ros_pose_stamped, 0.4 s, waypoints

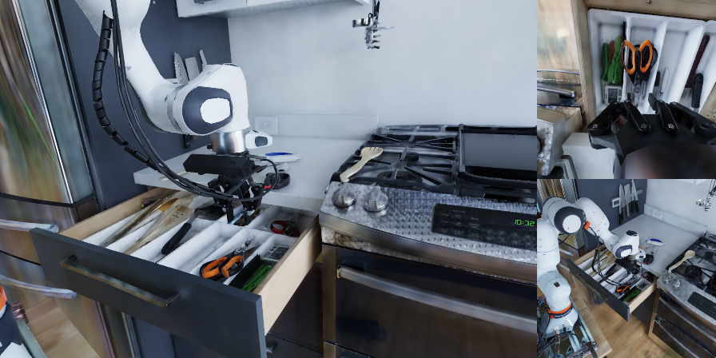R 495 41 -24, 1 0 -100, -32 95 0, 44. Camera 39 -502 318, 68 65 -33, 68 -73 -6
pose: {position: {x: 0.4953, y: 0.0411, z: -0.0240}, orientation: {x: -0.164, y: 0.986, z: -0.001, w: 0.003}}
gripper: {position: 0.0435}

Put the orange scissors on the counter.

pose: {position: {x: 0.4877, y: 0.0437, z: -0.0977}, orientation: {x: -0.176, y: 0.984, z: 0.000, w: 0.003}}
gripper: {position: 0.0437}
